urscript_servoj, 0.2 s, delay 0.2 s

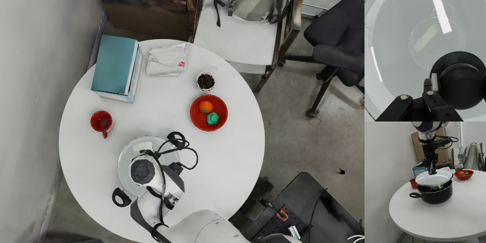R joints 24 32 -14 -111 10 146 -5, 629 117 199, 7 -1 -100, -17 98 -2, 45. Camera 519 52 1471, 11 -11 -99, -70 -71 0
servoj([0.4245, 0.5527, -0.2446, -1.9397, 0.1670, 2.5524, -0.0866])
rq_move(123)

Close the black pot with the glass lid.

servoj([0.4008, 0.6341, -0.2192, -1.8600, 0.1954, 2.5404, -0.0993])
rq_move(239)
